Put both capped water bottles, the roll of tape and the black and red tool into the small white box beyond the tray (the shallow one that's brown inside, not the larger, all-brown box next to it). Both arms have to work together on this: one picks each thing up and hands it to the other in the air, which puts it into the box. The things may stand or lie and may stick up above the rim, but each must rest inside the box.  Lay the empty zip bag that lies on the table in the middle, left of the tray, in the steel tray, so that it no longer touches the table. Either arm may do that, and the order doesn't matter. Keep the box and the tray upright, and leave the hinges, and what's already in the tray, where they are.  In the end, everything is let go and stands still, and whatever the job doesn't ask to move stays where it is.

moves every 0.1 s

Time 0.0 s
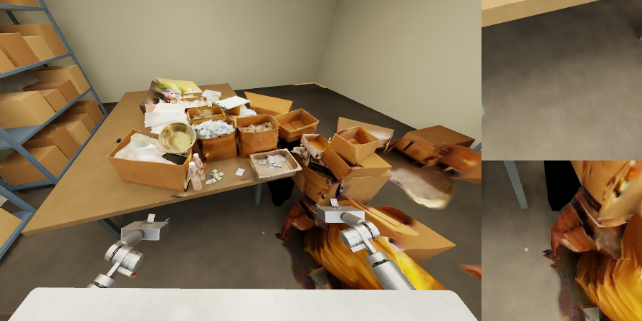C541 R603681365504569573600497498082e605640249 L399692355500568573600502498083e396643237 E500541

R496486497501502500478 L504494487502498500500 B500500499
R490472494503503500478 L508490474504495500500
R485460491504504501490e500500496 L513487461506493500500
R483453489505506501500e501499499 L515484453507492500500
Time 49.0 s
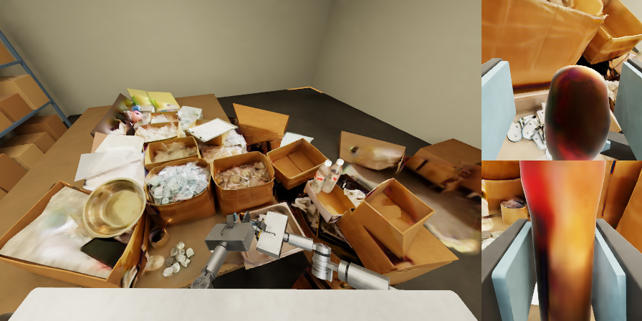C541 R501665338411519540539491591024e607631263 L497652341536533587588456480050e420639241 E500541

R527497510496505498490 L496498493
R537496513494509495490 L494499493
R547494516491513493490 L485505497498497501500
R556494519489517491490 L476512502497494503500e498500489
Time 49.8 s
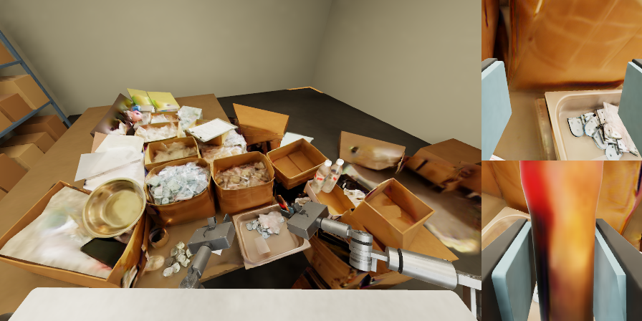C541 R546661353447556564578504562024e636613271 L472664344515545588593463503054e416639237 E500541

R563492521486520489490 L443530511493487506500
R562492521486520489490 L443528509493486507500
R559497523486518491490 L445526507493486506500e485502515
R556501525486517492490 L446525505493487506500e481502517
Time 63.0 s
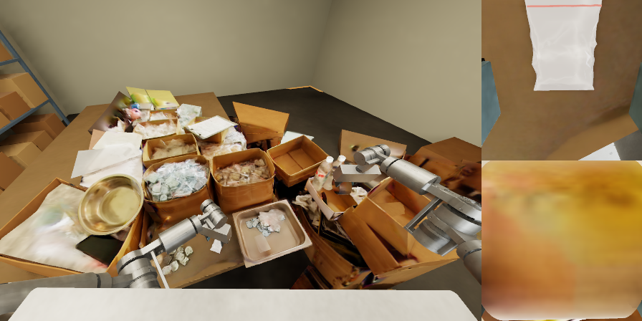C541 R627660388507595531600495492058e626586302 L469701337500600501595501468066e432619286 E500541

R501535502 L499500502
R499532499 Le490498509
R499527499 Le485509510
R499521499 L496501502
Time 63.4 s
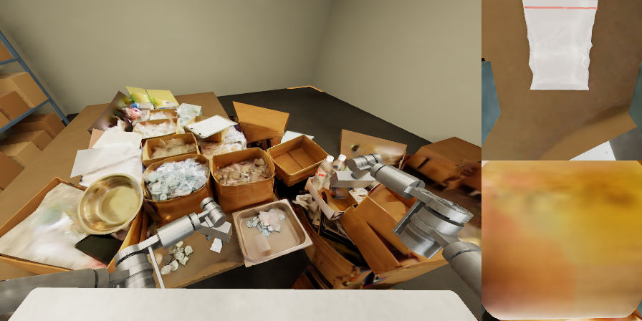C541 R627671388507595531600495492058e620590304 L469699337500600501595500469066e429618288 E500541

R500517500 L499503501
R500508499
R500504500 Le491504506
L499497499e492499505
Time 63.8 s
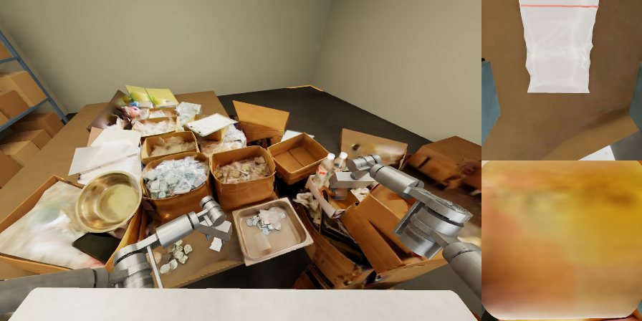C542 R628673384506595531600495494058e622592300 L472699331500600500595500470066e431620283 E500541

L498496500
L500497499
hold
hold
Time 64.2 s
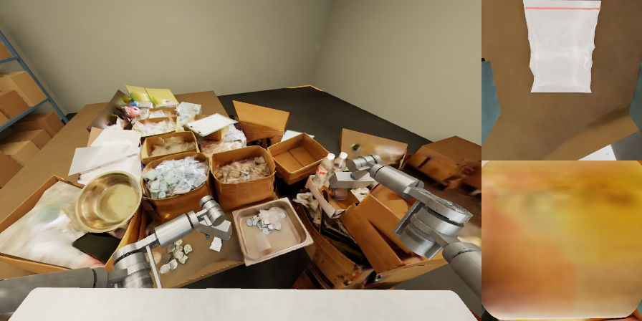C542 R628673384506595531600495494058e622592300 L472698331500600501595500470066e430620283 E500541

hold
hold
hold
hold
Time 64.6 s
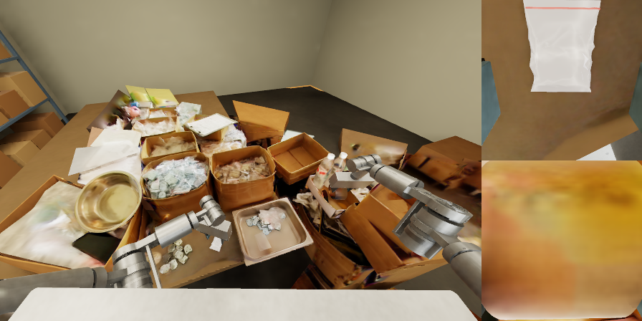C542 R628673384506595531600495494058e622592300 L472698331500600501595500470066e430620283 E500541

R499500501500500500515 L500508500
R499501501500500500515 L500516501
R499501500500500500511 L499521501
L499522501e502493507
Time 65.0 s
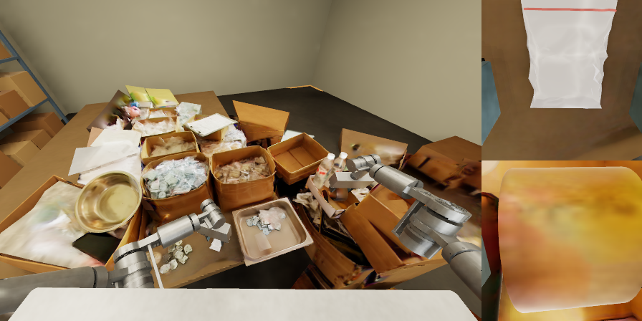C542 R628673384507595531600495494073e622592300 L471705331500600500595500470066e431619284 E500541

R500490500 L499520500e503492508
R500480500 L499517501
R501470501 L500513500
R500465500 L501508500
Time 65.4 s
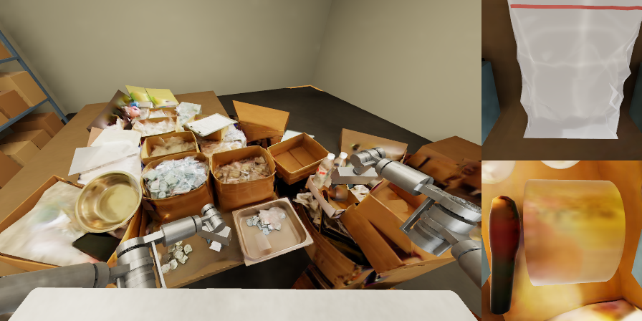C542 R627664384506595530600495494073e628589298 L470712332500600500595501470066e432617286 E500541

R494465496503498501500 L500504500
R486467490505496501500
R479472481507493502500
R470476475510491503500
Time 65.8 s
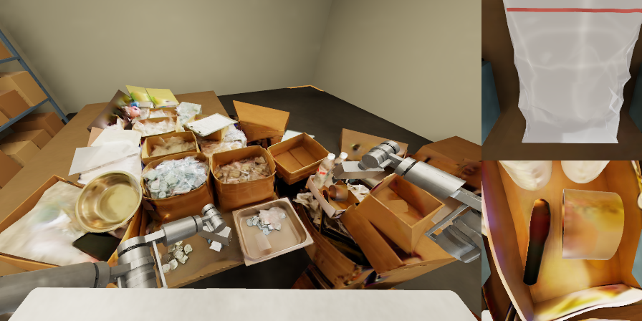C542 R619649378501592540600498502073e641588291 L471712332500600501595500470066e433616286 E500541

R467480470511490503500e525527468
R464483469511489503500e516531469
R467488473510491503500
R474490477508493502500
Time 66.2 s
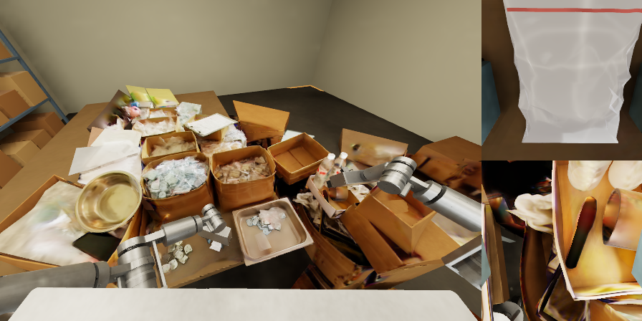C542 R605642367491584553599500516073e648596280 L471712332500600501595500470066e433616286 E500541

R487496487503496501500
R497501496
hold
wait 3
L500502500
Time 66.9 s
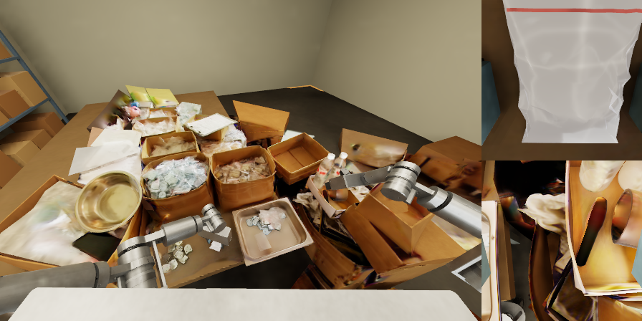C542 R603641365490583554598501518073e650597278 L471712332500600500595500469066e433616286 E500541

L501503500
L500503500
L500501501500500500484
L500500500500499500484
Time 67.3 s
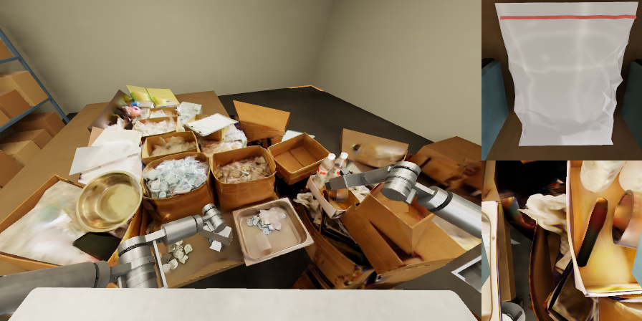C542 R603641365490583554598501518073e650597278 L472712332500600501595500468055e433616286 E500541

L500500500500498500493e502498501
hold
hold
hold
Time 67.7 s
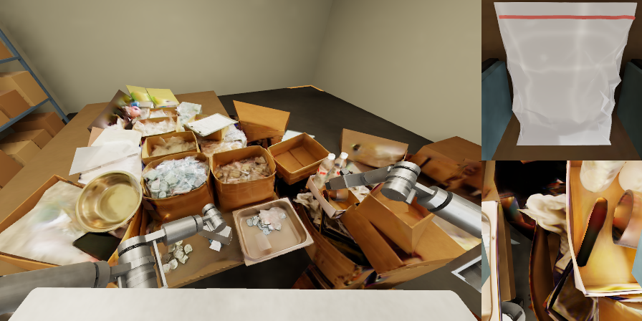C542 R603641365490583554598501518073e650597278 L471712332500600501595500470053e433616286 E500541

hold
L500502500
L500503500
L500503500
L500500500
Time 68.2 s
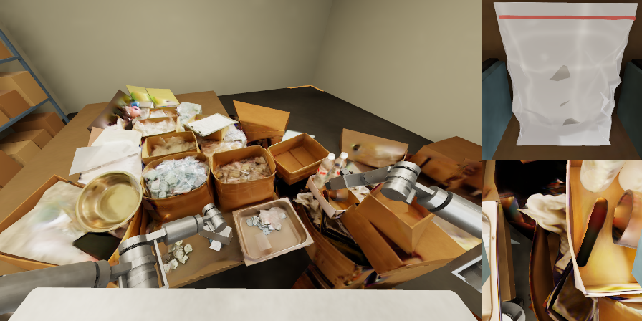C542 R603641365490583554598501518073e650597278 L471712332500600501595500469053e434615286 E500541

L500500500
hold
hold
hold
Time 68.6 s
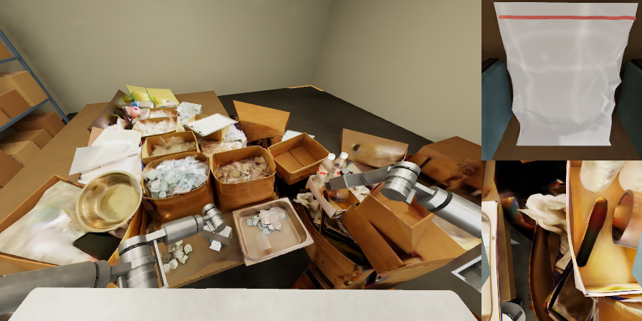C542 R603641365490583554598501518073e650597278 L471712332500600501595500469053e433616286 E500541

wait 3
L501493498
L502484497
L510476495503505498500
L517470493505509497500
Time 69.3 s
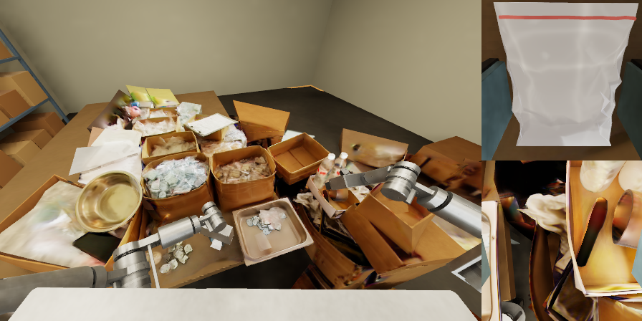C542 R603641365490583554598501518073e650597278 L474703330502600504594500465053e430620284 E500541

L528466490508514495500
L536462489510519494500
L543467491512523492500
L548473495514525490500
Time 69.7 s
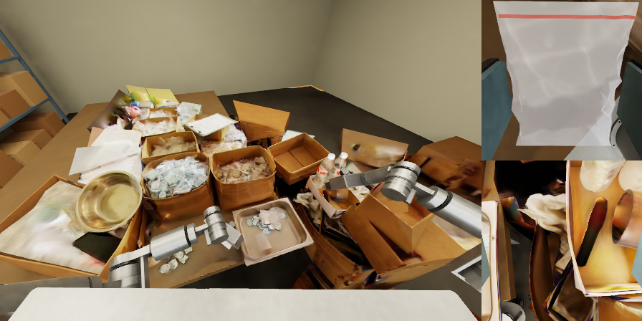C542 R603641365490583554598501518073e650597278 L491688327515597518579499439053e427624279 E500541

L549485500514525487500e503510485
L549494506513525485500e503510485
L543506507510522486500
L537514510509519488500
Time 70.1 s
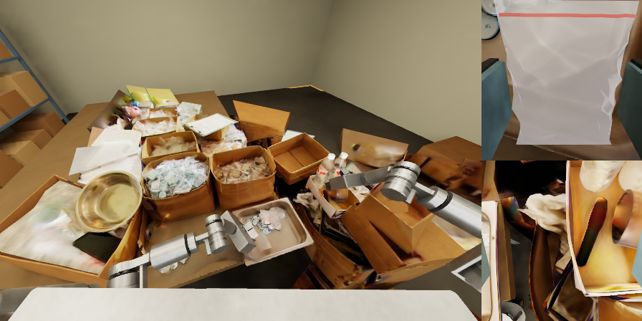C542 R603641365490583554598501518073e650597278 L511687329543587524551499414053e428627276 E500541

L527521509507512493500e511500496
L519526508504507496500e517498494
L515529503501504497500
L509531503
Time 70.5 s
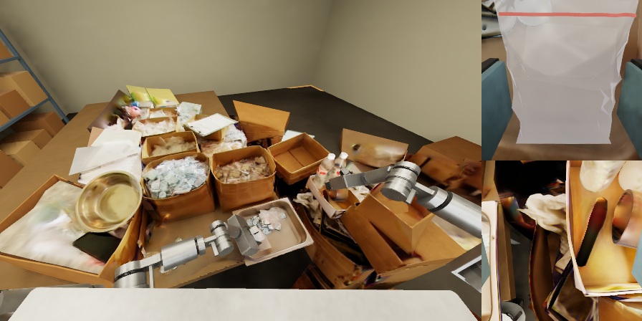C542 R603641365490583554598501518073e650597278 L518699332551583524543501409053e433625275 E500541

L506526503
L506520503
L503511501
L499502502
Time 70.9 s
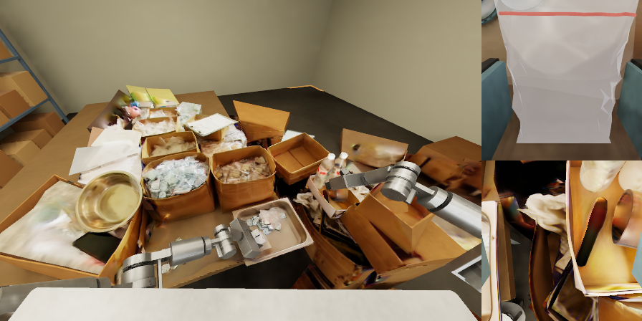C542 R603641365490583554598501518073e650597278 L520706332551583524542500409053e438621278 E500541

hold
hold
hold
L500501500500500500512
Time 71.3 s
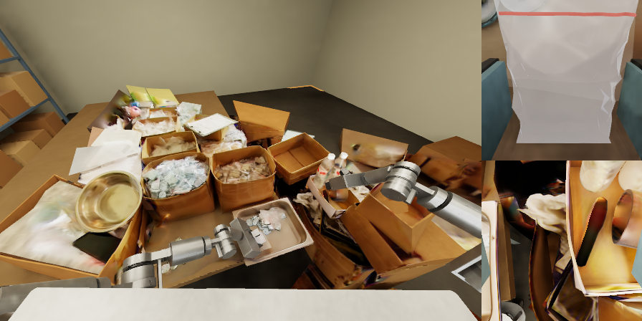C542 R603641365490583554598501518073e650597278 L520706333551583524542500409056e438621278 E500541

L500501500500500500512
L500501501500500500505
L500501500
hold
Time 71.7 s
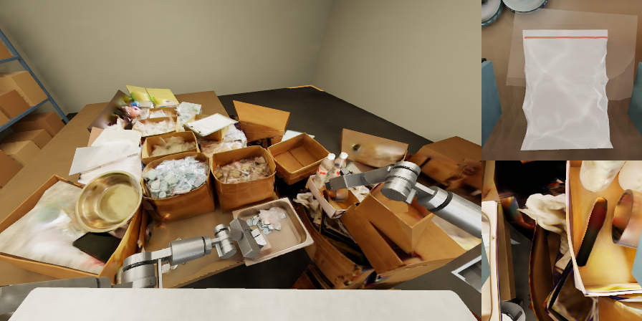C542 R603641365490583554598501518073e650597278 L520706333550583524542500409064e437621279 E500541

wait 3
L500490500
L500479500
L496471499501499500500
L492465499501498499500e485517486
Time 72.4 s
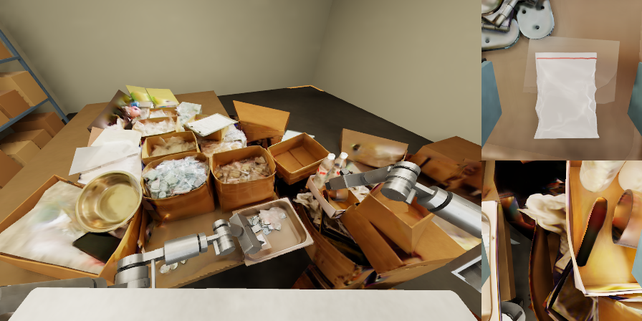C542 R603641365490583554598501518073e650597278 L519695333550583526543502410064e432624278 E500541

L485462496501497497500e481521480
L481461492501495496500
L477466493502495496500
L476473493502495496500
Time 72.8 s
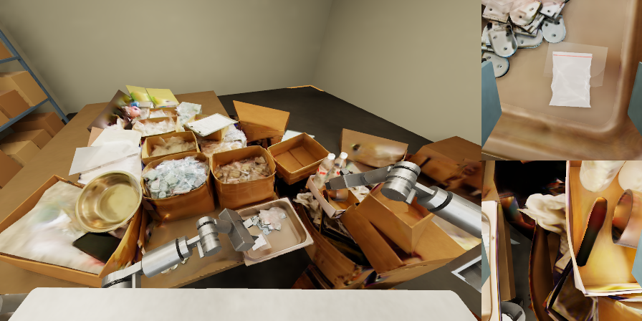C542 R603641365490583554598501518073e650597278 L511679331553579531550501413064e423631271 E500541

L486487496501497498500
L497498498e501504493
Le504502495
hold
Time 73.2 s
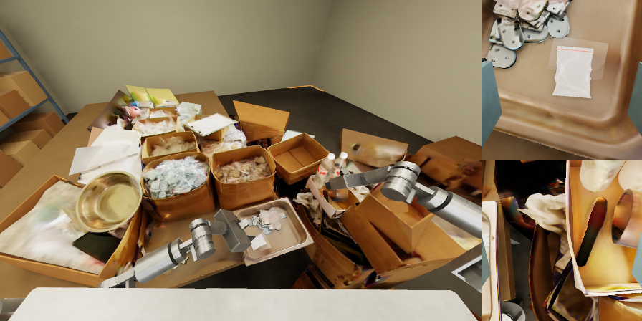C542 R603641365490583554598501518073e650597278 L508677330553579532551501414064e421633268 E500541

hold
hold
hold
hold
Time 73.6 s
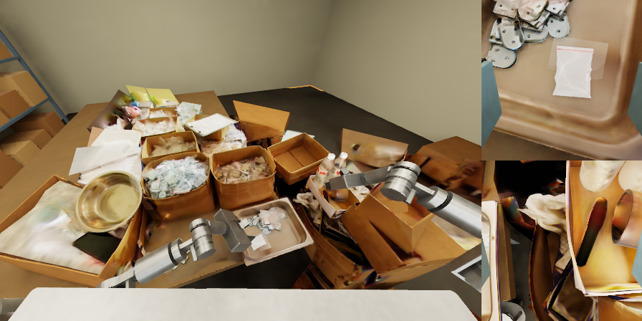C542 R603641365490583554598501518073e650597278 L508677330553579532551501414064e421633268 E500541

hold
hold
hold
hold
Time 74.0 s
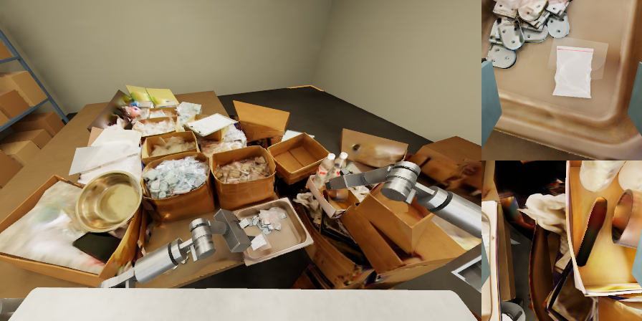C542 R603641365490583554598501518073e650597278 L508677330553579532551501414064e421633268 E500541

hold
hold
hold
hold
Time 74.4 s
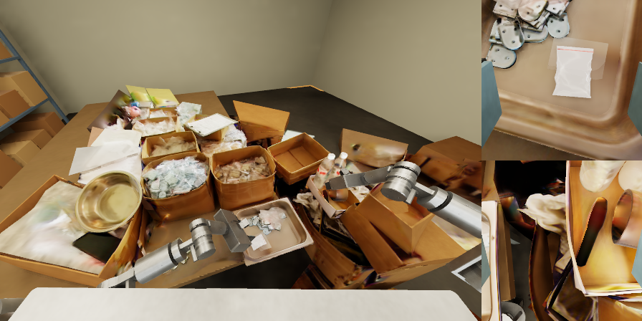C542 R603641365490583554598501518073e650597278 L508677330553579532551501414064e421633268 E500541

done
